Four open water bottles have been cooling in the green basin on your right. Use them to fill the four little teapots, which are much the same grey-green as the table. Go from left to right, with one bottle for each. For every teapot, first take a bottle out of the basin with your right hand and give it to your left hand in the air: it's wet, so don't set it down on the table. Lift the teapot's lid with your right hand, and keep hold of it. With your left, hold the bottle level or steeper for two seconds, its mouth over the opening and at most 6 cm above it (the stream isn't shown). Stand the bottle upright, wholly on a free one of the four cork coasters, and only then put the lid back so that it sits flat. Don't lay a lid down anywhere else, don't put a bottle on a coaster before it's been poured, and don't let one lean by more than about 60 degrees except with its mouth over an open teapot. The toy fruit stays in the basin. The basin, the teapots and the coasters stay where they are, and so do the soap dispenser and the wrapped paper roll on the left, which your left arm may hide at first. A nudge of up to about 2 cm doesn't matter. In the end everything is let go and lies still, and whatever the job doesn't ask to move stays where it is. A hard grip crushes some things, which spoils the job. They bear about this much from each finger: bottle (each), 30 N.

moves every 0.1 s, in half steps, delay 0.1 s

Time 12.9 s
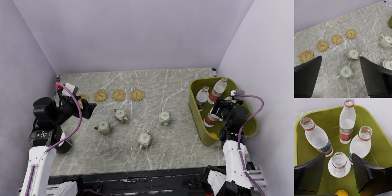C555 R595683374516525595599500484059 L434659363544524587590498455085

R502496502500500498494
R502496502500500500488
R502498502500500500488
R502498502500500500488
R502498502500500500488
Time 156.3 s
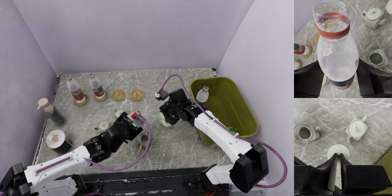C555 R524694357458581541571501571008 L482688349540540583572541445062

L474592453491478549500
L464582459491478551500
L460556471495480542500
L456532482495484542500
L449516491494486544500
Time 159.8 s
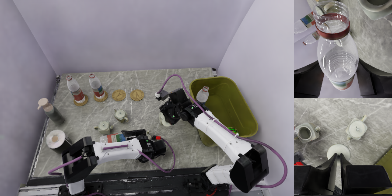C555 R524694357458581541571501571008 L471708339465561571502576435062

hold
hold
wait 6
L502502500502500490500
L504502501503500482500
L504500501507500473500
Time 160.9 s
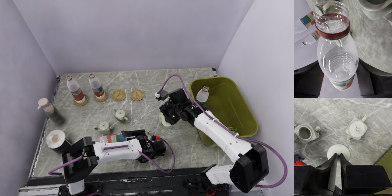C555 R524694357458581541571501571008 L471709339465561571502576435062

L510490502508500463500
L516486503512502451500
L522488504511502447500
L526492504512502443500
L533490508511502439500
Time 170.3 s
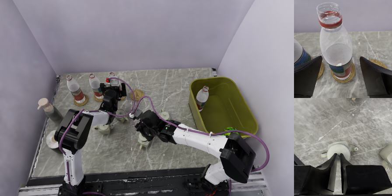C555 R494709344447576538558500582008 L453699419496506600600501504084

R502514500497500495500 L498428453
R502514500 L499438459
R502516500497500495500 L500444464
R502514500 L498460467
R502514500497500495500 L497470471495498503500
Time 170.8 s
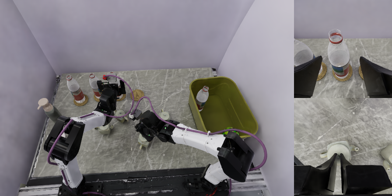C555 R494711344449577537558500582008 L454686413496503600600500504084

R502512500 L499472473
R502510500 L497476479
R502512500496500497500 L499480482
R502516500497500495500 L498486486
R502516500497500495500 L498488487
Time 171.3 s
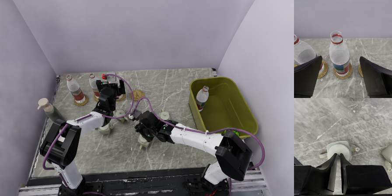C555 R494713343450579536558500582008 L454684410495505600600501505084

R502518500495500495500 L498488487
R502516500 L498486487
R502510500 L498486489
R502506500 L499488494
L498496498
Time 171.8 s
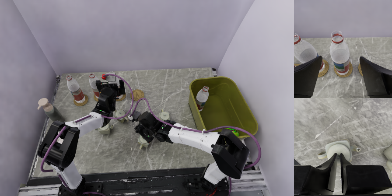C555 R495715343452581534558500582008 L453682409495505600600501505084

hold
L500506502
L500504502
hold
hold
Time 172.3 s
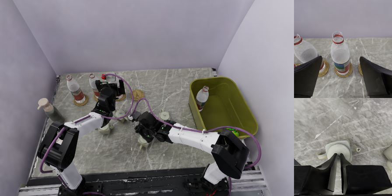C555 R495715343452581534558500582008 L453682409495505600600501505084

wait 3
R500502500500500498519
R500502500500500498519
R500500500500500498515
hold
hold
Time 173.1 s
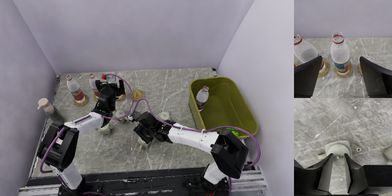C555 R495716343452581534558500582025 L453682409495505600600501505084

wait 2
R498474502505500507500
R495450503508500514500
R495414507516500523500
R492380509523500532500
R525372519528510535535
R556384526531520532535
R584422531526526523524
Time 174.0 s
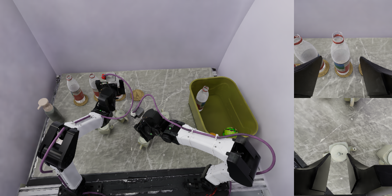C555 R495700344442570542559500581047 L453682409495505600600501505084

R596458531520530514500
R596480533515530507500
R594486532515530505500
R594484531515530505500
R597482527515530505500
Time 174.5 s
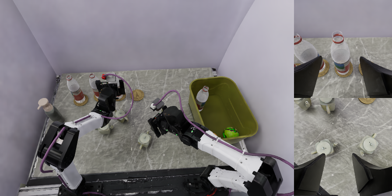C555 R512690350445558560572497569060 L453682409495505600600501505084

R597480527517530505500
R597484527515530505500
R597488525514528502500
R595488527514528502500
R593490524514526502500
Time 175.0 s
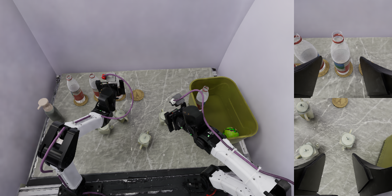C555 R530683356456548576585496552060 L453682409495505600600501505084

R590492520512524502500
R586490519511522504500
R584488521513520504500
R582488520513520504500
R579488522515518507500
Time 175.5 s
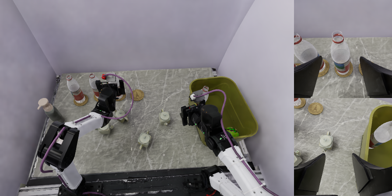C555 R550679361472541587594495533060 L453682409495505600600501505084

R577482523517518507500
R575478525519518507500
R573476527519518505500
R572474531519516505500
R574474531519516505500
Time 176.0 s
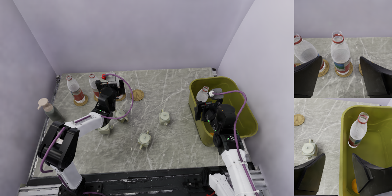C555 R567675366487533593599497514060 L453682409495505600600501505084

R549480525516510503500
R530490538514504502500
R514498547512502502500
R515500553512502502500
R516498549512504502500
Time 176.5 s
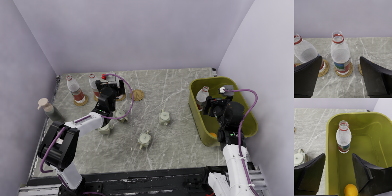C555 R577674371495528596600499506060 L453682409495505600600501505084

R518490538514504502500
R513484531514504502500
R510480526514502500500
R503486527512502500500
R502488525510502500500
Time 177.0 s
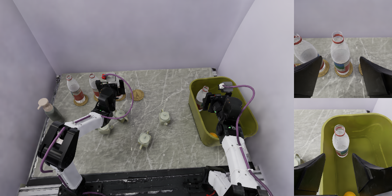C555 R579677378496528596600499504060 L453682409495505600600501505084

R500486524512502500500
R502484523512502500500
R501482520510502500500
R500482514510502502500
R498480510510502502500
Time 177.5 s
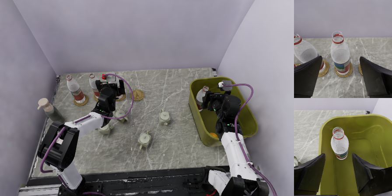C555 R580679381496528596600500504060 L453682409495505600600501505084

R499476508512500500500
R499476508510500500500
R499478508510500500500
R497482506508500499500
R497486504506500501500
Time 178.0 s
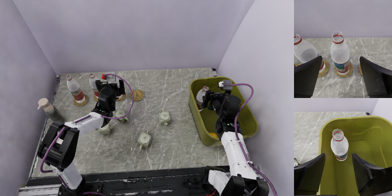C555 R580677382496526597600500504060 L453682409495505600600501505084

R498490502
R500494500
hold
hold
R499502518
R497508538
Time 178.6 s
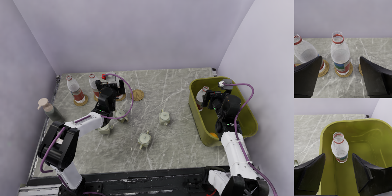C555 R580676383496524597600500504060 L453682409495505600600501505084

R496514558
R496522570
R498520569
R501514565
R501508553506502499500
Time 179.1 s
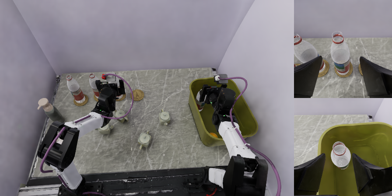C555 R579680393495526596600500505060 L453682409495505600600501505084

R503508543506502499500
R501502527506502499495
R501498516504502499495
R501496508504502499490
R501496504502500498490
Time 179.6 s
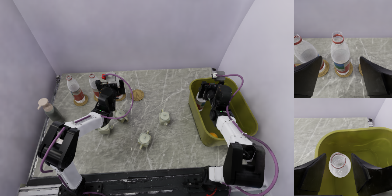C555 R579682399496524597600500504055 L453682409495505600600501505084

R502502502500500500490
R502504502498500500490
R502504502498500500490
R502504502498500500490
R502506500498500500490
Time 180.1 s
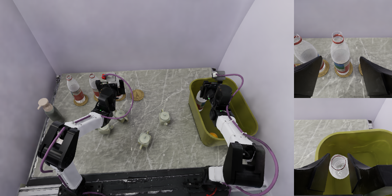C555 R579681400497523597600500504037 L453682409495505600600501505084

R500506498498500500490
R500504498500500500490
R500504498500500500491
R500504498500500500495
R500504498500500500495
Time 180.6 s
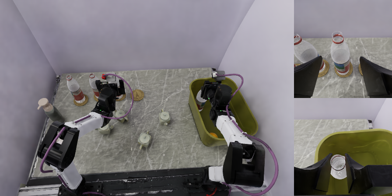C555 R579681400497523597600500504028 L453682409495505600600501505084

R499478492504500499495
R498454487511500498505
R499424484511498498500
R499398482510494500500
R499380482508492499500
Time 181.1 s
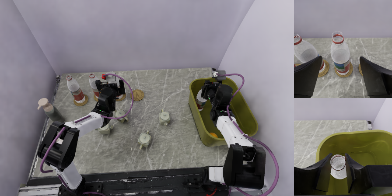C555 R579678399497522598600499504028 L453682409495505600600501505084

R498408486504492499500
R497424481498492500500
R497438479492492501500
R499426480490490500500
R499432480494492499500
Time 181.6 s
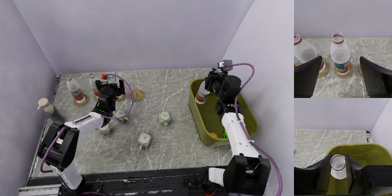C555 R578659399493518598600500507028 L453682409495505600600501505084

R499430480494490499500
R498440477490490498500
R498426475490488498500
R499440482492490499500
R493448481490488498500
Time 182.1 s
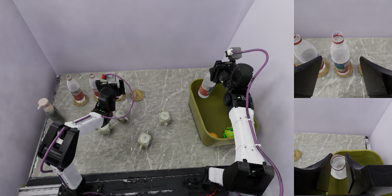C555 R578641397490517598599499511028 L453682409495505600600501505084

R487456482486486500500
R483444481486484500500
R487454482490488498500
R466468474490482498500
R444484472488478498500
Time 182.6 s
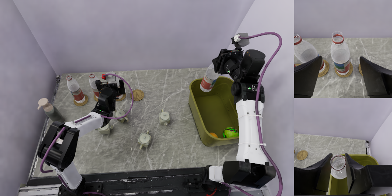C555 R576627395484518597599499517028 L453682409495505600600501505084

R424480473488472500500
R435486479490476498500
R425498477492474499500 L494496487500506500500
R421514476492476499500 L488490476500512500500
R405518475494472499500 L484486463500516500500
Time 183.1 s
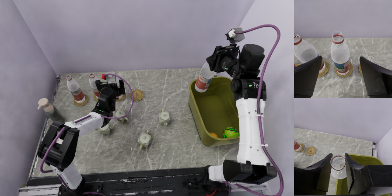C555 R566623392473521594596500528028 L454682409495505600600501505084

R425514479496476497500 L484482463500514500500
R429516478498480498500 L478472452500520500500
R429516476498480498500 L476474439498528502500
R411516472498476498500 L469484424495534503500
R431504476502480498500 L476490437495530503500
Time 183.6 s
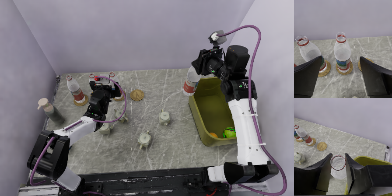C555 R549626390458524588590501543028 L449677402505503600600500495084

R435502479504482499500 L489492437495534503500
R432504480504482499500 L495502434491538505500
R415506477504478499500 L489512423486540508500
R430502482504482499500 L493510436489532506500
R433504486504482501500 L509504437491536505500
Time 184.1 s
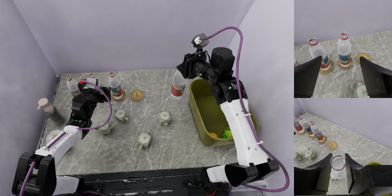C555 R533627386446524581583501556028 L442669392521501598598500479084

R433510490502484500500 L519512436489538504500
R417514490500480498500 L518520430485542505500
R430516492500482498500 L512520441487532506500
R432516494500482498500 L528514442489534504500
R430508492502482500500 L540516442487538504500
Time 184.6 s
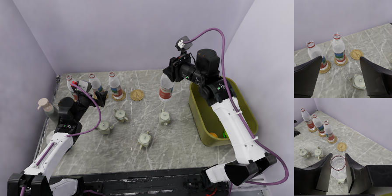C555 R519629383436524573575501566028 L443663383538500593593501462084

R413502485504478501500 L545514437487540504500
R429500488504482501500 L533514449487532504500
R431494490506482501500 L545504451491532505500
R431486490508482503500 L555498453491532505500
R413482485510478504500 L567488451493536503500
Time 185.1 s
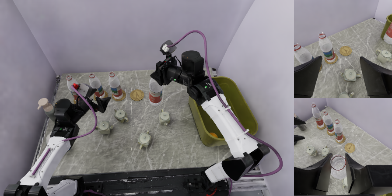C555 R505633381428527564567502574028 L449662375554503584584501446084

R429482486508482503500 L556484457495530503500
R433486486506482503500 L558482455496530501500
R441486488506484503500 L554488459495528503500
R439484487508482503500 L556490459493528503500
R440486485508482503500 L549492462495526503500
